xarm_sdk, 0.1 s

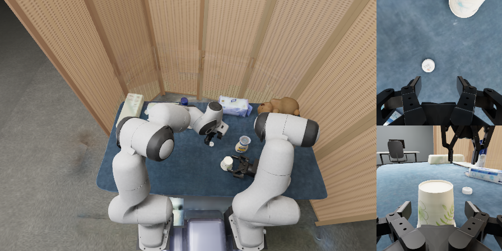R 307 -196 52, 43 89 -16, 90 -43 0, 85. L 445 -75 107, -3 1 -100, -86 51 3, 56. Camera -128 38 1174, 54 2 -84, 0 -100 -2
right.set_servo_cartesian([307.1, -196.3, 52.5, -180.0, -80.5, 64.2])
right.set_gripper_position(848)
left.set_servo_cartesian([445.1, -75.1, 106.8, 178.3, -0.5, -120.6])
left.set_gripper_position(562)

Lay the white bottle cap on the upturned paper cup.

right.set_servo_cartesian([289.9, -228.1, 78.4, -180.8, -81.8, 65.8])
right.set_gripper_position(850)
left.set_servo_cartesian([459.1, -93.8, 72.6, 179.8, -0.1, -120.0])
left.set_gripper_position(564)
